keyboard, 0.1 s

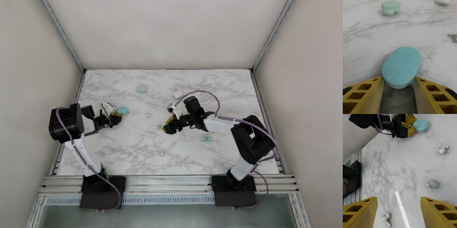R -25 837 428, -86 51 2, 31 50 81, 57. L -300 937 558, 60 45 67, 76 -5 -65, 40. Camera 951, 0 86 51, 100 -1 0

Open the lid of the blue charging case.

R> x1 L> d10 r4 s6 k2 e2 x4
